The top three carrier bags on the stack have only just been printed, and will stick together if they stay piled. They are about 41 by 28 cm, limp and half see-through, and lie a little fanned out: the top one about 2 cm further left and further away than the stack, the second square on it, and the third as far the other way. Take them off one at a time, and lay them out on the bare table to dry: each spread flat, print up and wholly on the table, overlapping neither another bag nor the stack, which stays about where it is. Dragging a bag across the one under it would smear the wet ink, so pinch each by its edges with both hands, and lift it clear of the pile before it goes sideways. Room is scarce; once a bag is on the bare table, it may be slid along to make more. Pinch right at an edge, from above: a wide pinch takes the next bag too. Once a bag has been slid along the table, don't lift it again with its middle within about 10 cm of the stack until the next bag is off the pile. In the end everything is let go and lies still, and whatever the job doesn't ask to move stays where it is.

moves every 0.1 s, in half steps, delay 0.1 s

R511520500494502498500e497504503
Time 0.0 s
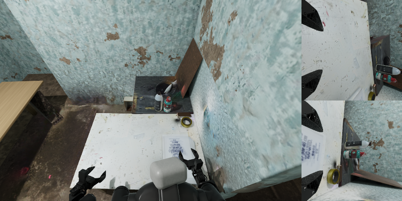C548 R573777367480525595598503520093e599755220 L408782330527557577595497469093e449763224

R539568499481508494500e492512510
R574620494464516492500e483522519
R597648482454522491500e478530526
R598644468453524493500e478530527
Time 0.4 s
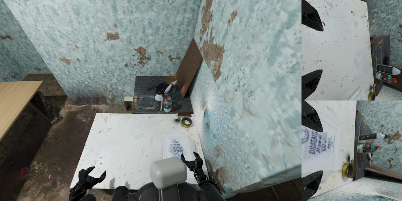C548 R586800364490548587599501510093e597757222 L408782330527557577595497469093e449763224

R582616461461522494500e481524525
R551572472475514498500e487516516
R522526490491506501500e494508508
R506502502
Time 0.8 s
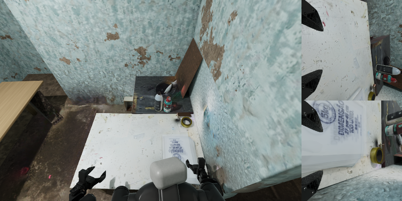C548 R597817358500564577600500500093e594761226 L408782330527557577595497469093e449763224

hold
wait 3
L501500503e499500502
L505502513503500499500e500502504
L510504528505500498500e501506509
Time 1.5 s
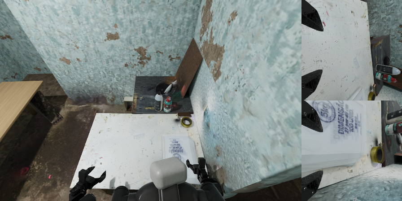C548 R597817358500564577600500499093e594761226 L408783331527557578595497470093e449764224

L517504542509500495500e500510515
L524506556511500494500e500512520
L530506567511500494500e501514524
L539506577514500493500e498516530
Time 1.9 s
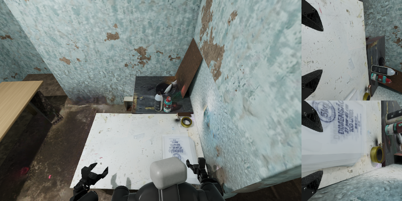C548 R597817358500564577600500499093e594761226 L412784341528550582595496470093e449766228

L548502587515500491500e501518533
L556504595516500487500e502520538
L565500603517500485500e500520541
L573500605515498485500e501520544
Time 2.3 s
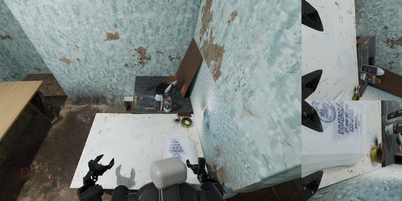C548 R597817358500564577600500499093e594761226 L421785360529539588596492472093e450769235

L583494607515498485500e504518547
L594492607515498485500e505518550
L602490604511498483500e504516552
L612490599510500482500e504516554
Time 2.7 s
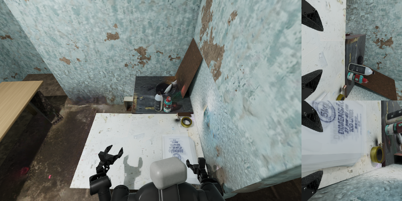C548 R597817358500564577600500499093e594761226 L438783382529526592595484475093e450773244

L618488595507500483500e505514556
L626492588503498482500e506512557
L632492579503498484500e506510557
L638496569498500484500e506508557
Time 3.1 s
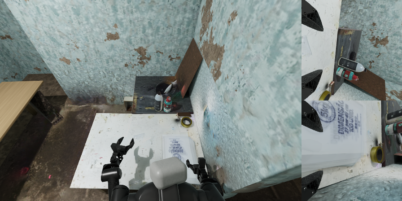C548 R597817358500564577600500499093e594761226 L460782400528520594594473478093e452775255

L642502555495500487500e506506557
L642504544493500491500e507504555
L644512530489502491500e507502555
L638520517487502495500e506500552
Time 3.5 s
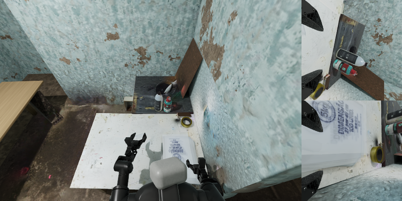C548 R597817358500564577600500499093e594761226 L487783409527523593592464482093e453776265

L632526506485502500500e507498551
L627534493483502504500e508496549
L616536482482502506500e506494548
L606544471481502509500e503494545
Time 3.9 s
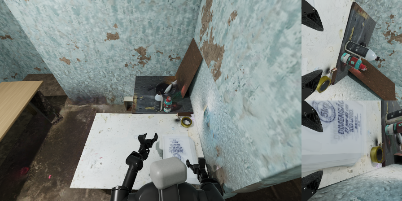C548 R597817358500564577600500499093e594761226 L511790409526535590592463488093e455776275

L591546464483500515500e504492543
L579548457484500517500e503492538
L566552452484502517500e503492534
L551552452483500519500e503492534
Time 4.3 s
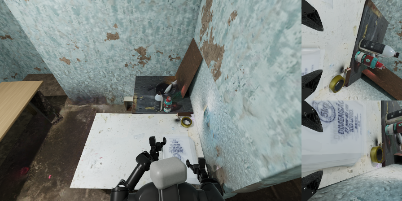C548 R597817358500564577600500499093e594761226 L526800400520549585596472494093e456774283

L535550452484500522500e502492531
L528544455489500521500e501492529
L516542457491500520500e501492524
L508540460491500520500e500492522
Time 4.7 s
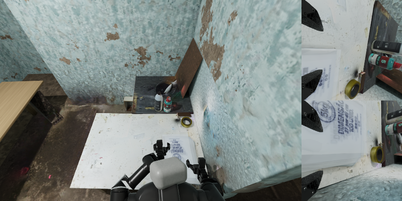C548 R597817358500564577600500499093e594761226 L531810391510559580599486498093e456773288

L501534466492498518500e500494520
L499526471493498517500e499494517
L497520477495500513500e499496513
L495514485498500510500e499496508
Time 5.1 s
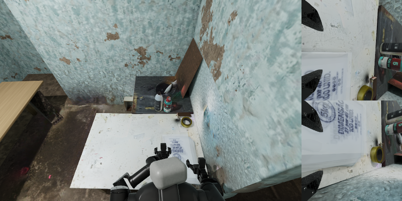C548 R597817358500564577600500499093e594761226 L531815385502564577600497500093e456772291

L495510491500500506500e498498506
L500504496e499498502
hold
hold
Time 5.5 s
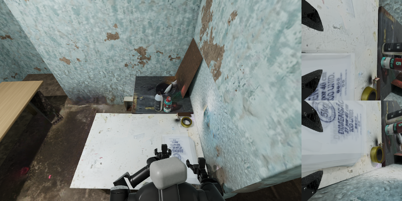C548 R597817358500564577600500499093e594761226 L530817383500564577600500500093e456771292

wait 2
R502506501498500499460 L500506504500500500460
R505510504498500499460 L502512505500500500460
R506512507500498500460e538494507 L504514506500500500460
R505514509500498500460e547490507 L506512507500500500460
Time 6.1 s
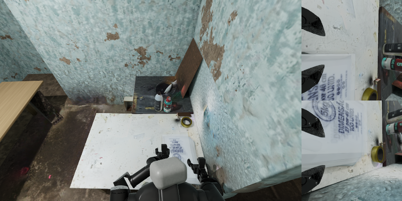C548 R598818360500564577600501499055e596761227 L530819384500564577600500500057e456771292

R507518503499498497470 L506512507500500500468
R503516503498500499480 L506512507500500500478
R501508503500500500491e530494506 L505506504500500500489e498494514
R502506505e536490507 L505506504e496492516
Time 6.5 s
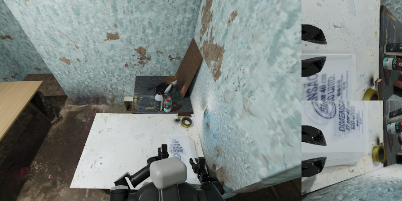C548 R599820361500564577600501499026e601761229 L531821385500565576600500500028e457771293

R503512499 L502508505
R502512501 L501510503
R501508503 L503508503
R501508503e525494508 L505508504
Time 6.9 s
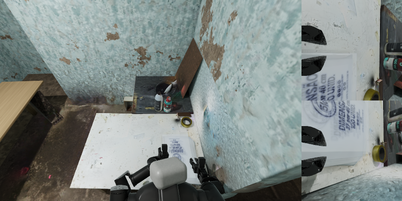C548 R600822361500564577600500499026e606760230 L531822386500564576600500500027e457770295

R501508503e529492508 L506506502
R503510499 L504506502e495494511
R501510498 L504506502e495494513
R500510500 L499508502
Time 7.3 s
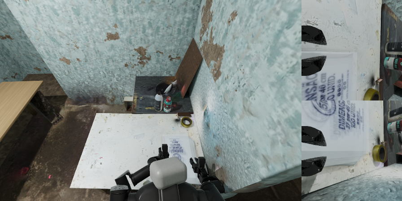C548 R600823362500564577600500499026e608759231 L532823387500564577600500500027e458770296

R498510499 L500510500
R498508499e516496504 L500508500
R498508499e519494506 L500508500
R501510498 L502508501
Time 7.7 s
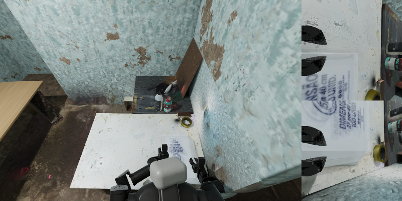C548 R600824362500564577600500500026e609759231 L531825387500564577600500500027e458770297

R499512497 L503510499
R499508497 L503508497e496494509
R499504497 L503504497e495494511
hold
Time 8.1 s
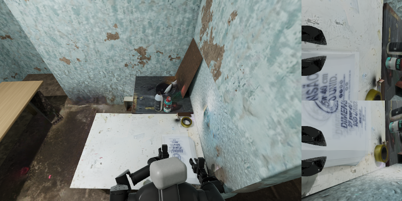C548 R600826362500564577600500499026e610758231 L532826387500564577600500500027e458769297

hold
hold
hold
R500506500 L500504500
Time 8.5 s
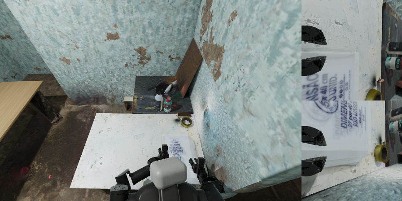C548 R600826362500564577600500500026e610759231 L532826387500564577600500500027e457769298

R500508500 L500508500
R501508498 L500506500
R500500500 L500500500
L500500500
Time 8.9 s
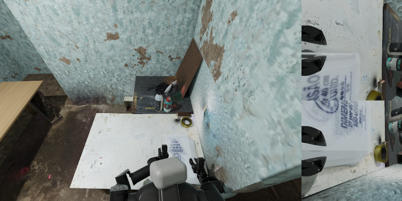C548 R600826362500564577600500500026e610759231 L531827387499564576600500500027e457769298

hold
hold
hold
hold
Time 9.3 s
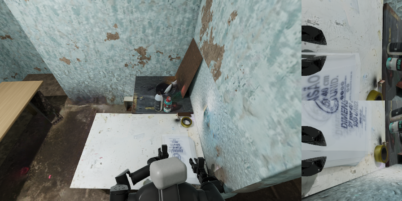C548 R600826362500564577600500500026e610759232 L531827387500564577600500500027e457769298

L500504500
L500506500
L500506500
L501508498
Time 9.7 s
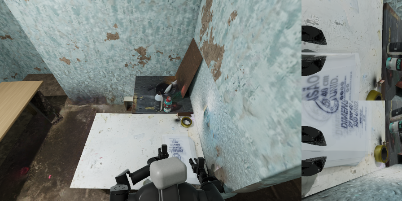C548 R600826362500564577600500500026e610759232 L531828387500564577600500500027e457769298

L501510498
L502508496
L500506496
L502504496e499496508
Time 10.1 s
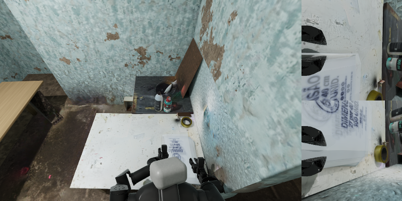C548 R600826362500564577600500500026e610759232 L531829388500564577600500500027e457769298

L502504496e499496508
L500500500
hold
hold
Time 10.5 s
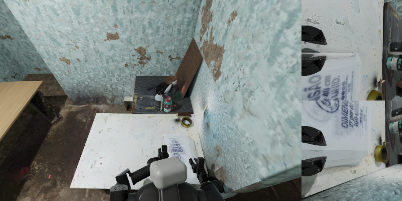C548 R600826362500564577600500500026e610759232 L531829387500564577600500500027e457769298

hold
hold
hold
hold
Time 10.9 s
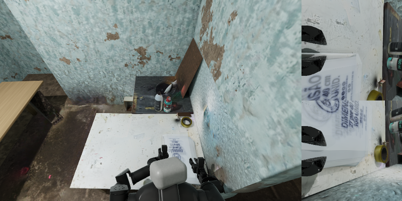C548 R600826362500564577600500500026e610759232 L531829387500564577600500500027e457769299

hold
hold
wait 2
R500500500502500501474 L500500500500500500474
R500500500502500501474 L500500500500500500474
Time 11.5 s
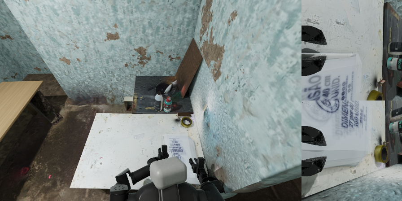C548 R599826363499563577600501500018e610759232 L532829387500564577600500500019e457769299

R503504499500500500483 L500500500500500500482
R510504498499502497492 L492502503502498501492
R510502498499502497492 L492502503502498501492
R510502498499502497492 L490502502499498502492
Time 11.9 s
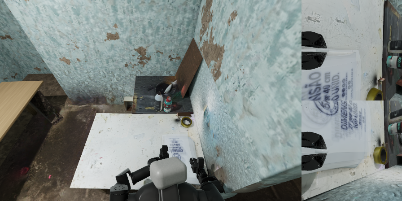C548 R598826363498563577600502501009e610759232 L533828387502564577600499499009e457769299

R509502499 L490504504
R509502499 L490502504
R509502499 L490502504
R509502499 L490502504
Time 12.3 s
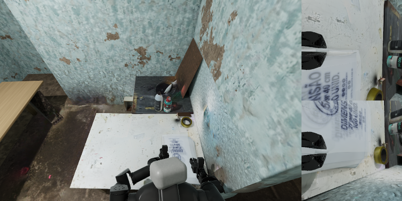C548 R598826363498564577600501501009e610759232 L533828387502564577600499499009e457768299

R509502499 L490502504
R509502499 L490502504
R509502499 L490502504
R509502499 L490502504
R509484499 L490476504
R509466499 L490450504
R510438502 L492428508
R506420502 L494420508
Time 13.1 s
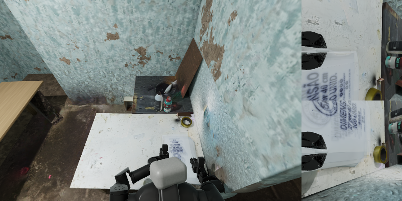C548 R599821361499565576600501500009e611758231 L532821386501565576600500499009e456767300

R504414506 L495416511
R504416506 L495416511
R504448506 L496448509
R506476507 L495478511
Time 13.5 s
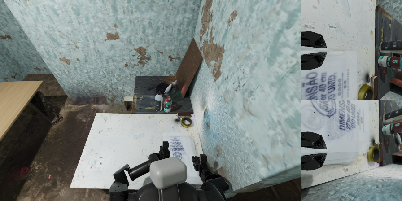C548 R599807362500564577600500500009e612757231 L532807386501565576600500499009e454766303

R503494503 L493496506
R503496503 L493498506
R503496503 L493498506
R503496503 L493496506
R504496502 L496498505
R504498502 L496498505
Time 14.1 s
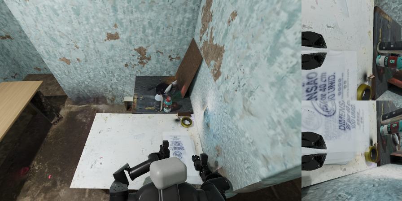C548 R599807362499564577600501500009e612758231 L532807387501565576600499499009e454765303

L497498503
L497498503
L497500503
R491498501 L484500502
R480498502 L473498502
R472500504501498498492 L465500501502496501492
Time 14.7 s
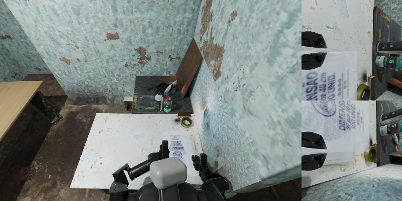C548 R597806362499564577600501500009e611758231 L530807387501564576600500499009e452765303

R472502504 L465502501
R484500502 L477502499
R484500502 L476500501
R480502500500500500492e508500506 L472500499
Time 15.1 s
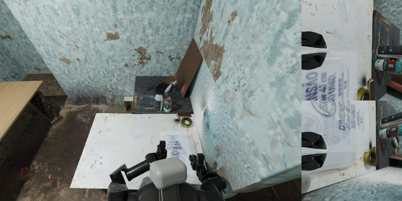C548 R592807363499564577600500501009e610759232 L525807387500564577600500500009e448765301

R473502502e508500508 L466502499
R475502503501498498492 L468504499498496499492e483506480
R484502502 L478504500e493508482
R484502502 L477502499
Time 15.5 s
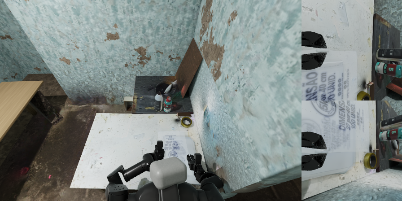C548 R587807363498563577600501502009e611760234 L520807386499565576600500502009e444765299

R479504504500498500492 L472502499
R472504504 L466504499
R473506502 L468504499500496500492
R484504502 L478504500e492506484
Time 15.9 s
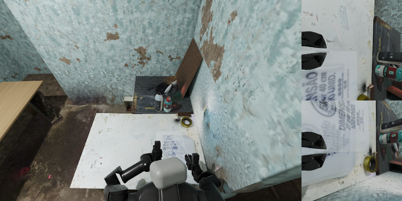C548 R582807364497563577600501503009e610761235 L515807386498564577600499502009e441765297

R484504502498498499492 L479504498
R480506502e506504511 L473504497
R472506504e506504511 L468506499
R473508502501498498492 L467508497500496500492
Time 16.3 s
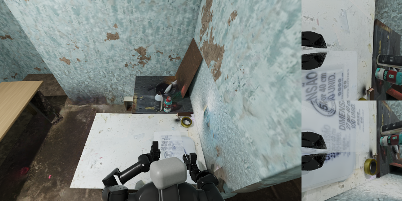C548 R578808364496564577600501504009e609762237 L510808386498564577600499503009e438765295

R484506502 L477504497
R484506502 L479504498
R480506502500498500492 L474504500
R473506502 L468508498500498500492e487502479
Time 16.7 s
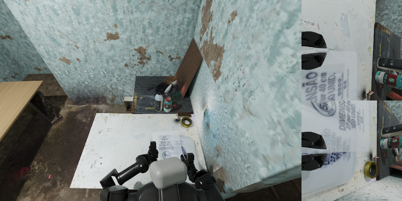C548 R573809364495563577600501505009e609763238 L505809386497564577600499504009e435764293

R475506503 L468506498e488504478
R484506502 L477504499
R483506504500498500492 L477504499500496500492
R479506504 L473504497
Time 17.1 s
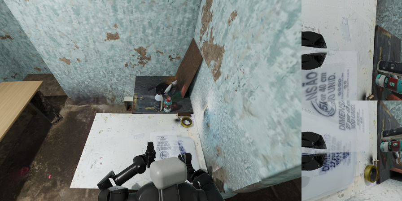C548 R569810365494563577600501506009e607765240 L501810385496564577600499506009e431764290

R472506504501498498492 L468506498
R473506502 L468506499499496502492
R484504502 L479504498
R484504502498498499492e505504513 L478504500
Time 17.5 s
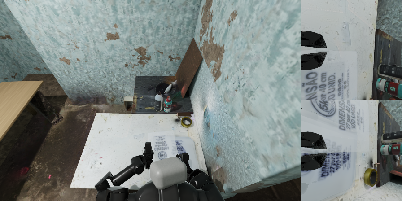C548 R564810365494563577600501507009e606766242 L496811385495564576600500507009e428763288

R478506501e506506518 L472504499
R472506504 L467506497
R472506504500498500492 L467506497500496500492
R484504502 L477504499
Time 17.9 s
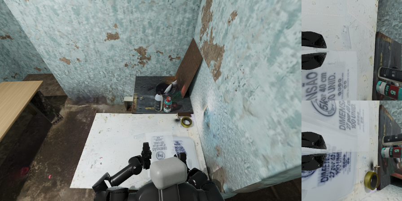C548 R559811366493564577600501509009e605767244 L490812384494564576600500508009e425762286

R484506502 L479504498
R480506502500498500492 L475504498
R472506504 L467506497
R472506504 L468506498500496500492e486496481
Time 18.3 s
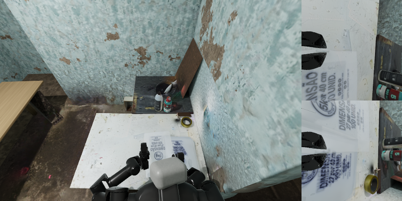C548 R555812366491564577599501510009e604769246 L486812384494564576600500509009e423760284

R484504502e505502515 L478504500e495500485
R484504502501498498492e508502516 L478504500
R479506504 L473504497
R472506504 L467506497500496500492
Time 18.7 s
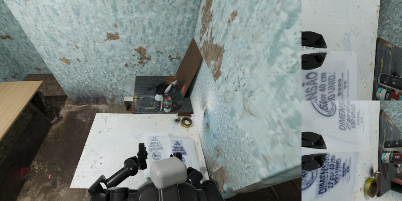C548 R550813367491564577599501511009e603770249 L481813384493564576600500510009e420759282

R473506502500498500492 L467506497
R484506502 L479504498
R484506502 L478504500
R479506504e502504520 L474504500
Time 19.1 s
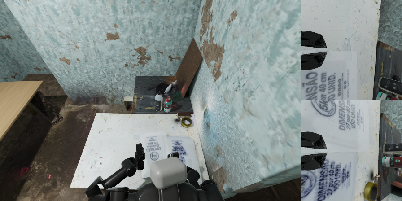C548 R546814367490564577599501512009e601771251 L477814384492564576599499511009e417757280

R472506504500498500492e503506523 L467506497500496500492
R474506504 L467506495
R486504503 L480506496
R484504502501498498492 L479504498
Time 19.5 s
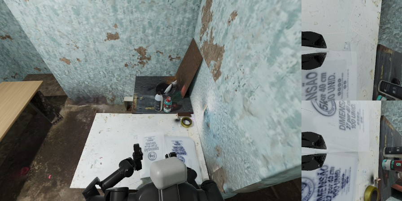C548 R541815368489564576599501513009e600772254 L471815383491564576599500512009e414755278

R480504502 L475506498500498500492
R472506504 L467508497
R472506504500498500492e499504523 L467508497500496500492
R482504501e510502522 L477506497
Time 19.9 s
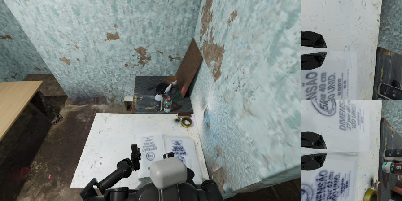C548 R536816368489563576599501514009e598773256 L466815383490564576599499514009e412754277

R484504502 L479508498
R480508502 L473508497
R472508504500498500492 L465510496499496502492
R472508504 L467510497
